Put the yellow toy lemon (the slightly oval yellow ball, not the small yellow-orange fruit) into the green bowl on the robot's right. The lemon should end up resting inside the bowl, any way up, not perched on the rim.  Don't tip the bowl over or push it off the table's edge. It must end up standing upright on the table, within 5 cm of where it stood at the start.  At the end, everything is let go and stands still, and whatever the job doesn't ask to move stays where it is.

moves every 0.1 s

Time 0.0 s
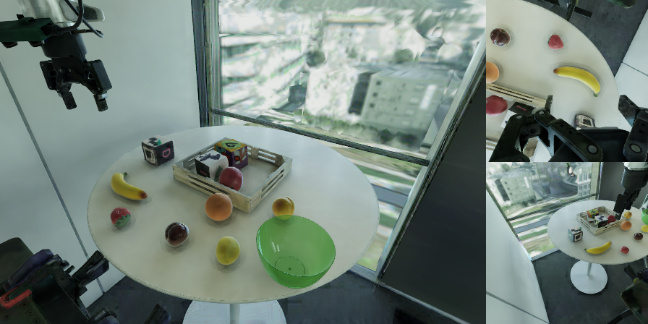C530 R413547384506600500404506529088e385439273

R508503495500496500500
R516507491500492500500
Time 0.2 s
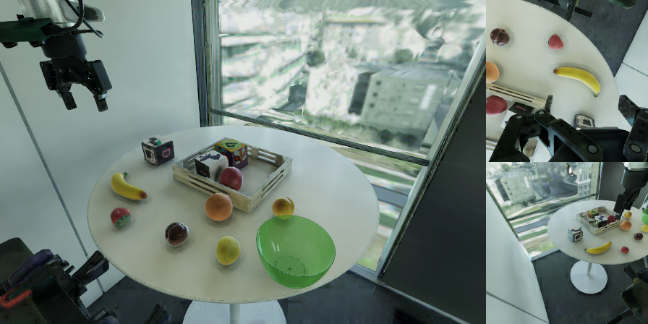C530 R413548383506600499404506527088e386439273

R533513482500484501500
R547518475500478501500
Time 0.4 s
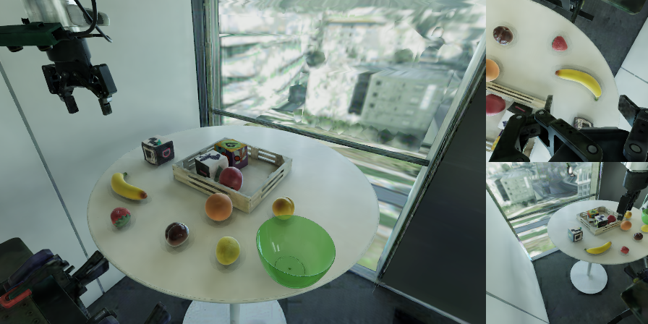C530 R417550381505600499402505520088e386439272

R562523467500474501500
R570527461501472500500
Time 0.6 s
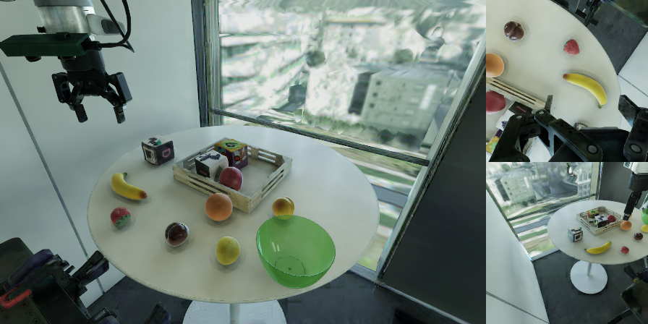C530 R426554376504600499400504508088e388439272

R573529458501471500500
R573531458501470500500
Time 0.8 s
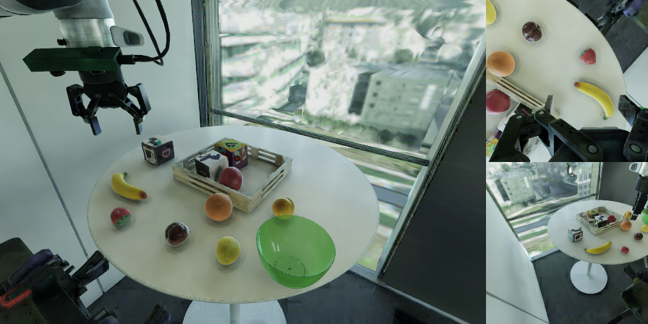C530 R437558370503600500400503494088e390439272

R572532459500470500500
R572533460500470500500
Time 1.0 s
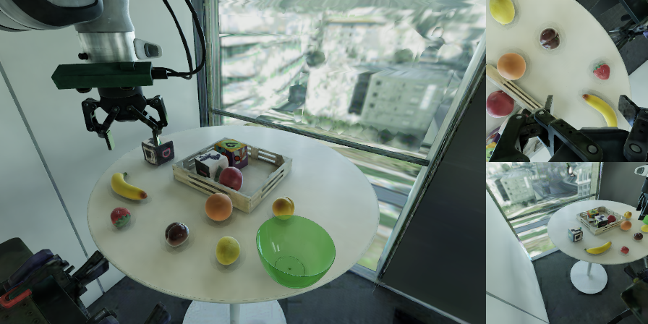C530 R447562363502600500402502480088e392439272

R573536461500470500500
R573537462500470499500
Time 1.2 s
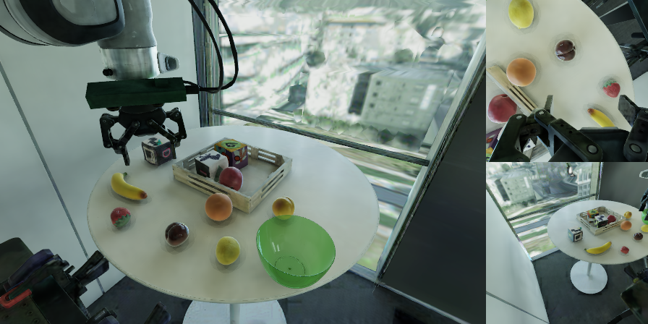C530 R457567357501600501406501466088e396439275

R573540462500470499500
R573541463499470499500
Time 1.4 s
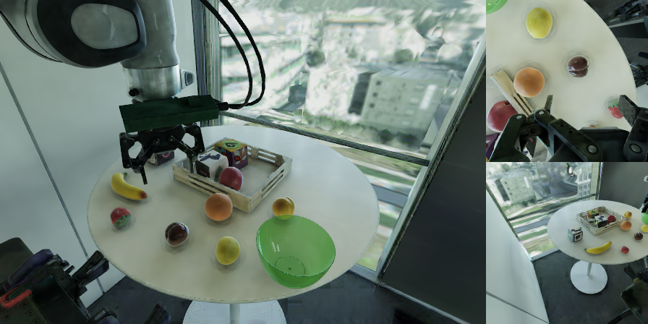C530 R467573351501600501412501452088e400439279

R569540468499470500500
R564538473499470500500
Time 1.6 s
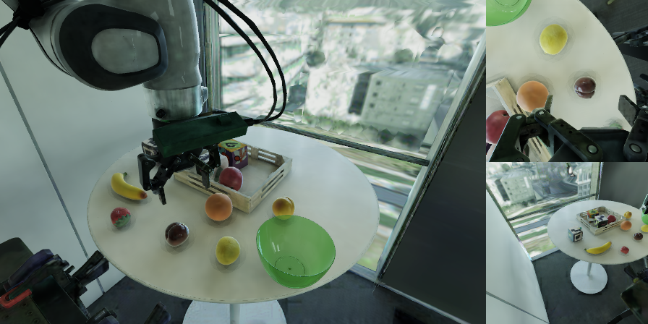C530 R476579344500600500420501440088e405440283

R554534481499473500500
R545531486499476500500
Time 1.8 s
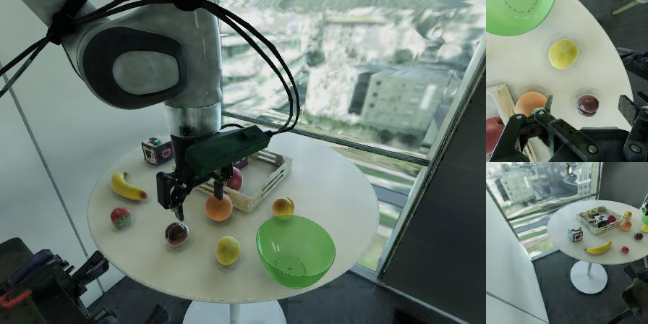C530 R482584341500600500429500430088e410442288

R534524492500481500500
R527519496500485500500
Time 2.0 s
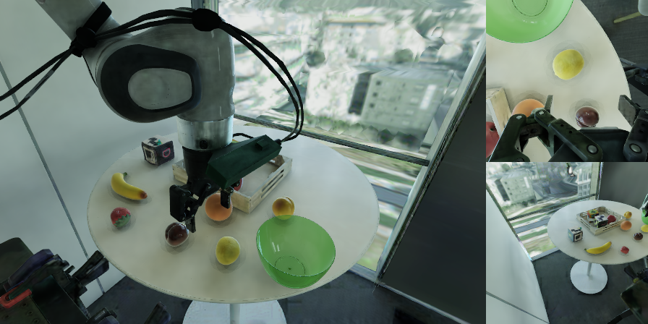C530 R486588339499600499436499423088e413443293

R519511499501490499500
R514505502501495499500
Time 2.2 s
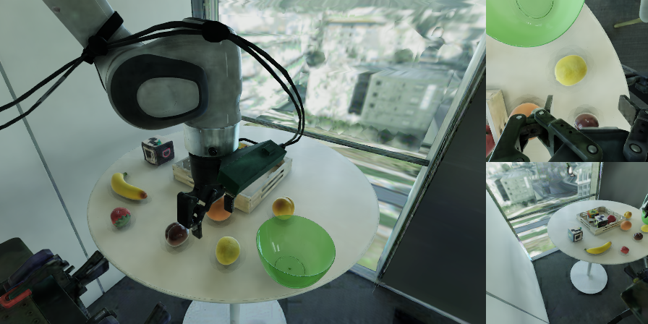C530 R488590338499600498439498420088e415444295

R510500503502497499500
R508498503
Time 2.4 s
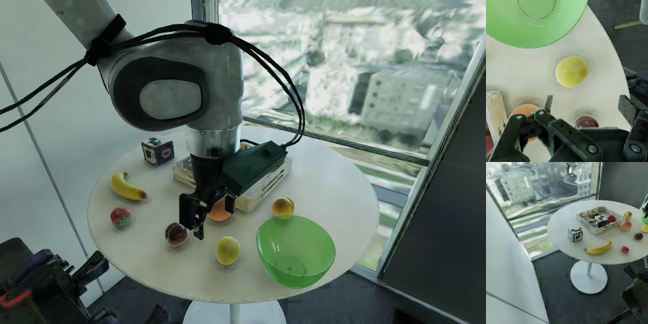C530 R489590338499600498440498420088e416445295

R507498503
R507498503
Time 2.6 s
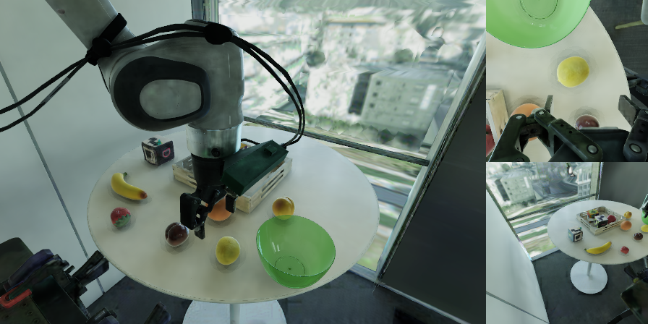C530 R489590338500600499441499419088e416445295

R506499502
R504499501
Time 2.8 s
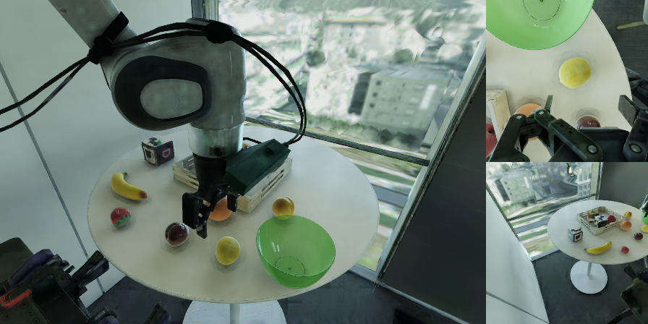C530 R490589339500600500441500419088e416445295

R502500501
hold
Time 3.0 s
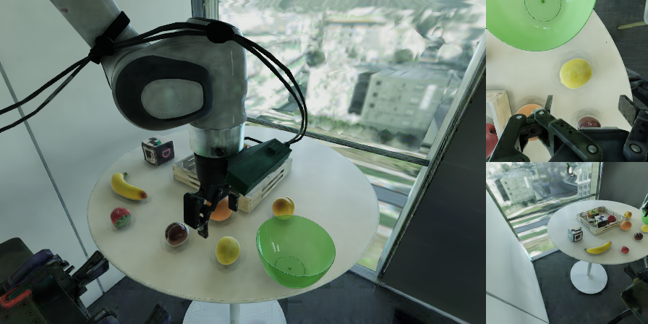C530 R490589339500600500441500419088e416445295

hold
hold
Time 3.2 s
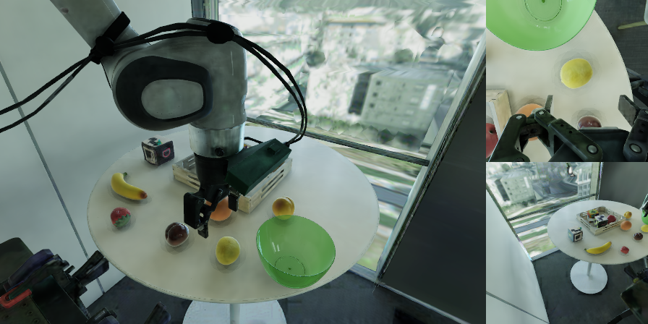C530 R490589339500600500441500419088e416445295

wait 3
R508506496
R515511493
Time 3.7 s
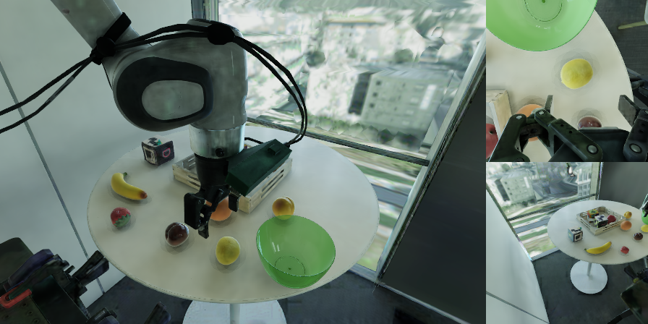C530 R491590339500600500441500419088e417445296

R517524492
R515536493
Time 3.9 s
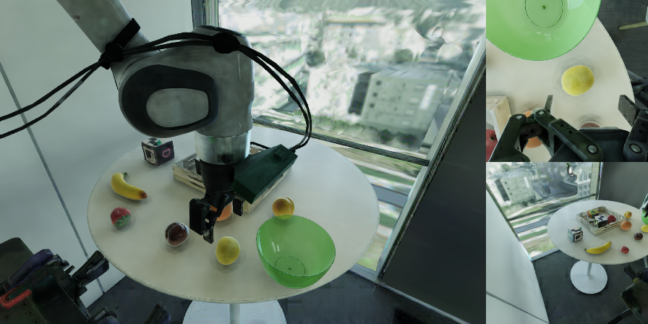C530 R494592337500600501441501419088e419446298

R510541497
R505542499
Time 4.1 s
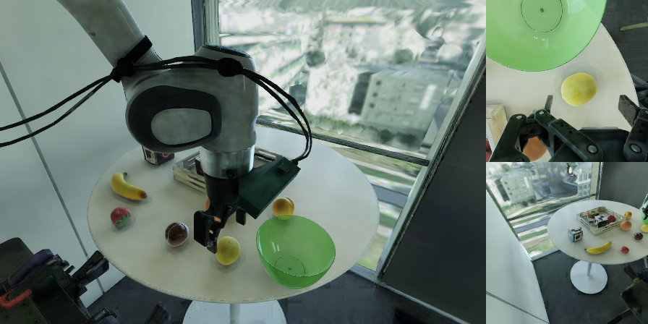C530 R495598336500600501441501420088e422449301

R503534501
R502526502
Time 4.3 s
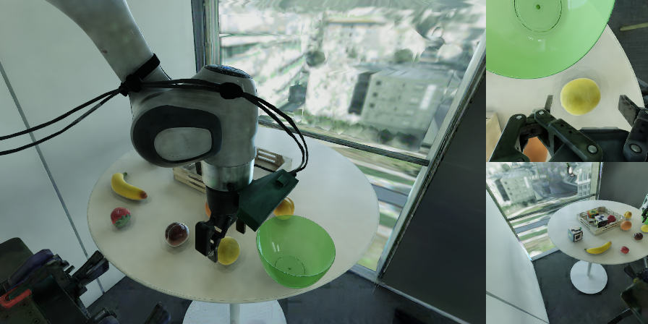C530 R495604336500600500441500419088e426451304

R503516502
R503509502
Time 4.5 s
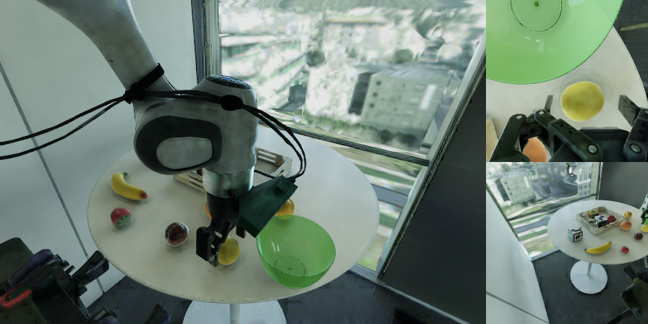C530 R495607336500600500441500419088e427453306

R502505501
R502502501
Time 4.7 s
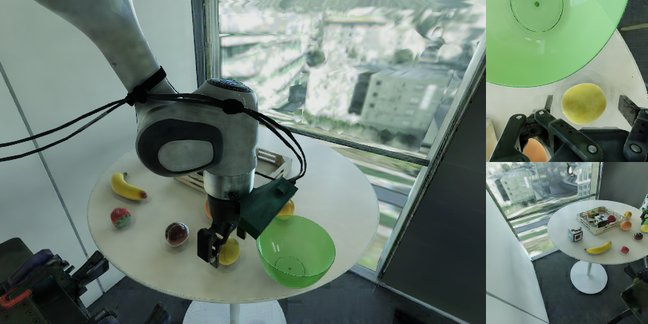C530 R495608336500600500441500419088e428454306

hold
R500500501
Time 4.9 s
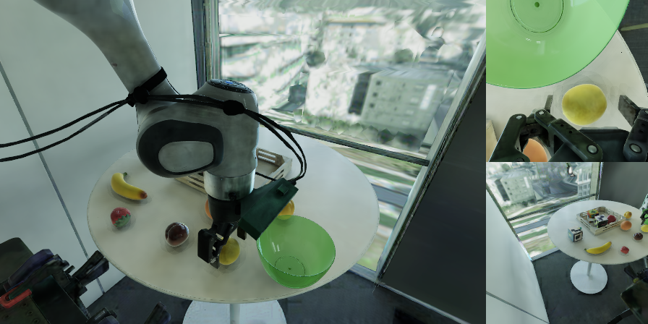C530 R495608336500600500441500419088e428454307

R500500501500500500460
R500500501500500500460
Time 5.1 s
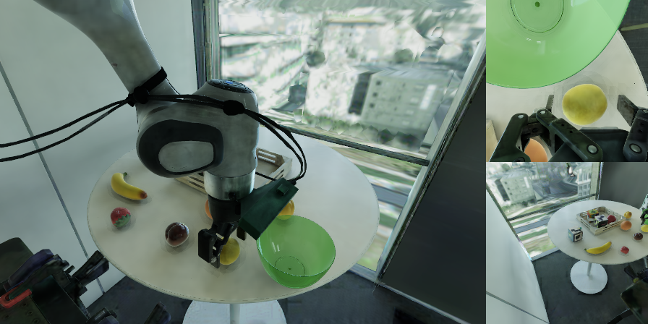C530 R495608337500600500441500419080e428454307

R500500501500500500460
R500500500500500500460
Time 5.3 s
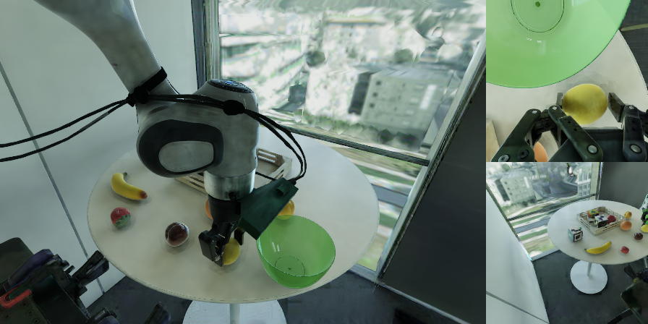C530 R495608337500600500441500419062e428454307

R500500500500500500460
R500500500500500500460
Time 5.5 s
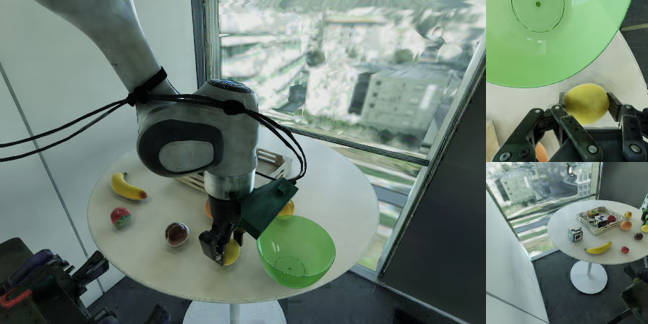C530 R495608337500600500441500419059e428454307

R500500500500500500460
R500500500500500500460
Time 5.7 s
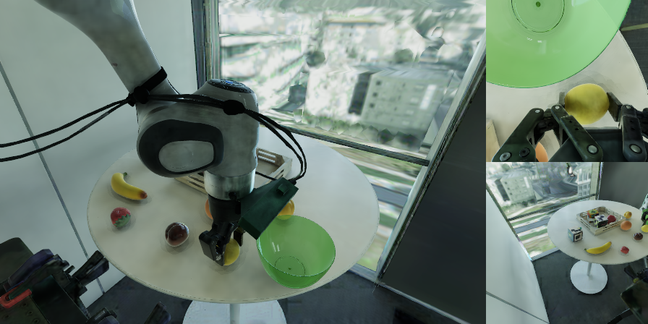C530 R495608337500600500441500419059e428454307

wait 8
R500494500
R500487500
R500472500
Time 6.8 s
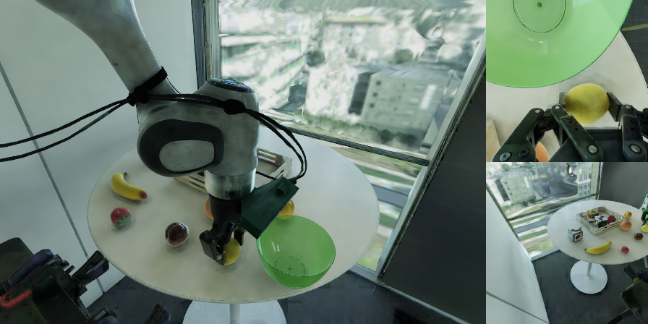C530 R496607337500600500441500419059e428454306

R500457499
R502437497
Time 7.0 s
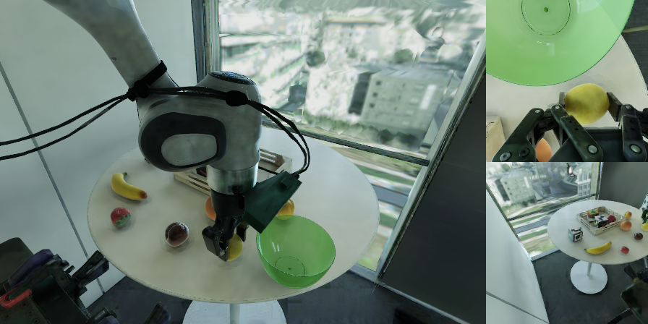C530 R498603337501600501442501419059e426452304

R503423495
R511419493
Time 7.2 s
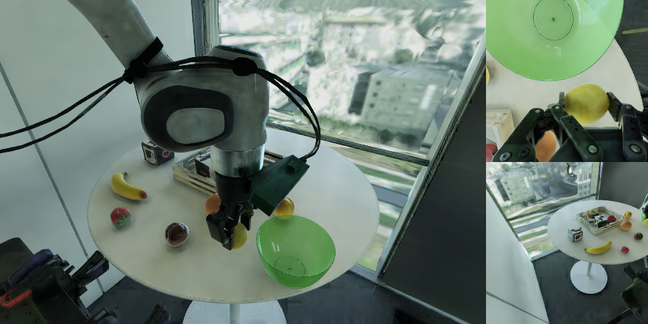C530 R500594337501600501442502418059e423449300

R518421491
R533439487498502502490
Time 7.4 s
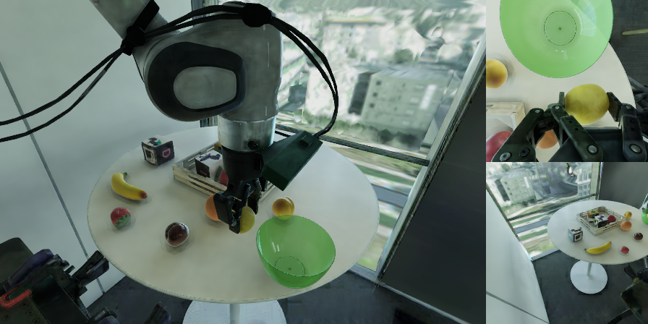C530 R504583337501600502442503418059e419446295

R546457484498502502490
R552481482497501502490
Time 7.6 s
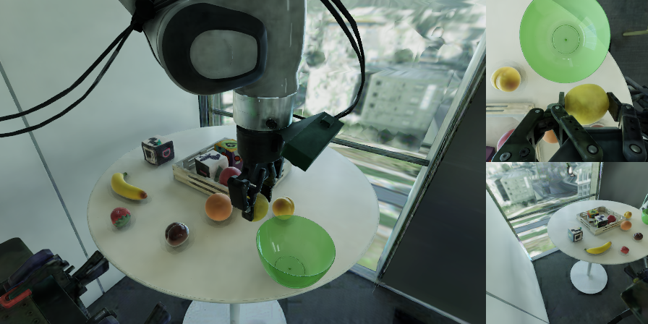C530 R511575336502600503441504419059e419445293

R554500482496500502490
R546513486496500503490
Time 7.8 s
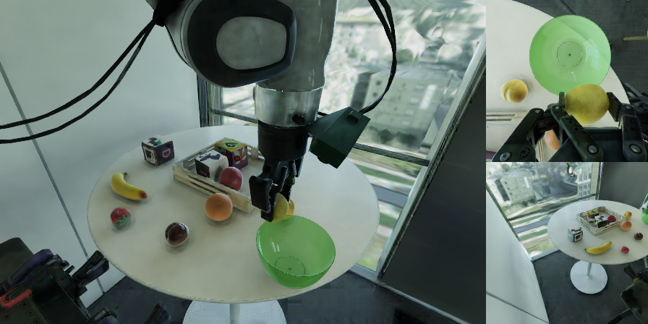C530 R519574333503600502441503419059e422447295

R538520491497500503490
R527518496497500503490
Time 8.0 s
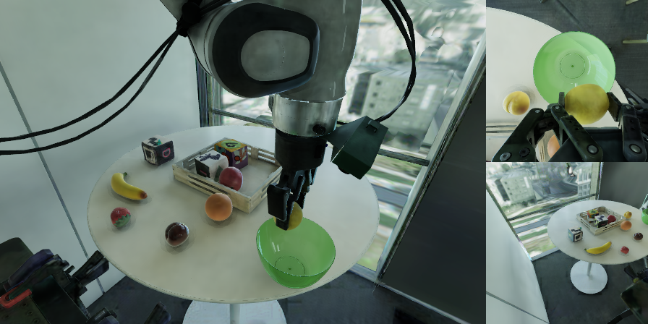C530 R525577331502600501441502419059e427450298

R519514498498500503490
R510506500498500503490
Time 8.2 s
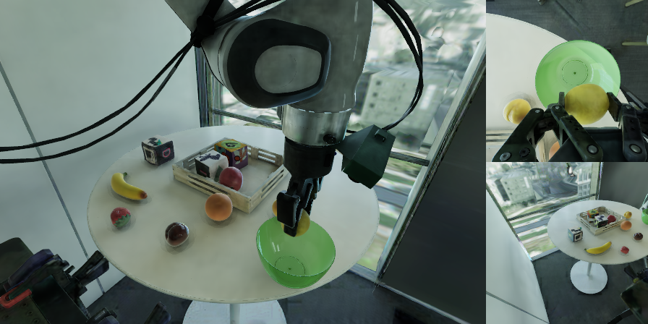C530 R528580331502600500441502419059e430452300

R504501501
R500497501
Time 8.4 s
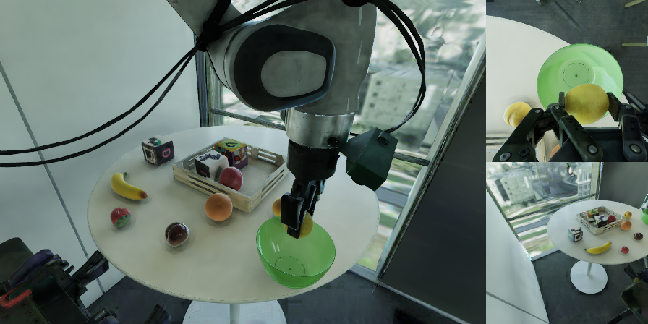C530 R529581331502600500441501419059e431453301

R498496500
R497496500
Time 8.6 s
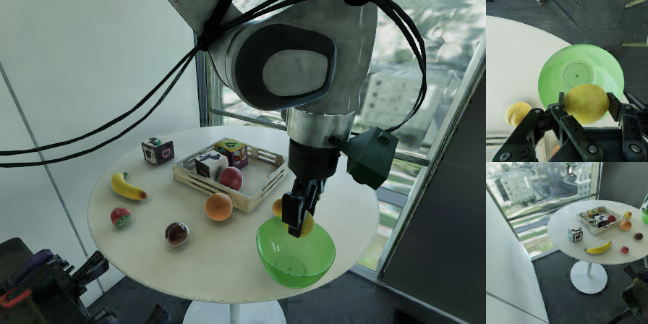C530 R529581331502600500441501419059e431453301

R496496499
R497497499
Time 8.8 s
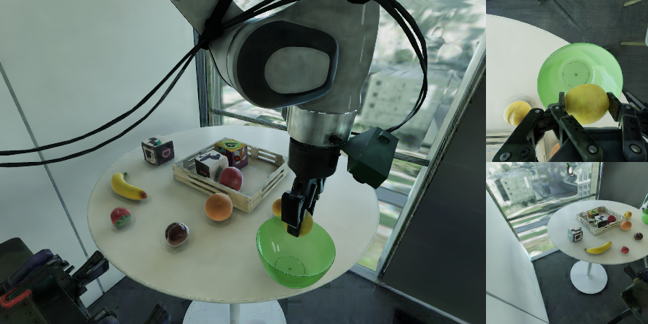C530 R529580331501600499441500419059e431453301

R498498499
R499499499
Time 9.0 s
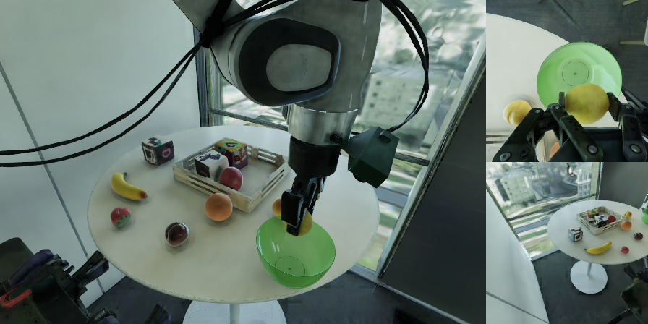C530 R528580331500600499441499419059e431453301

hold
hold
